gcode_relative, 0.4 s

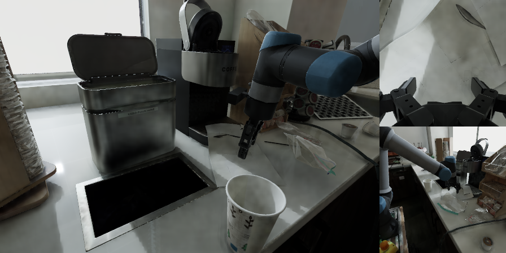R 561 73 43, 10 4 -99, 42 -91 0, 85. Camera 264 485 325, 75 -52 -41, -56 -83 3

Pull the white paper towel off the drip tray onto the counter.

G91 G1 X-0.4 Y-0.1 Z0.0 A0.1 B0.0 C-0.1 S84.9
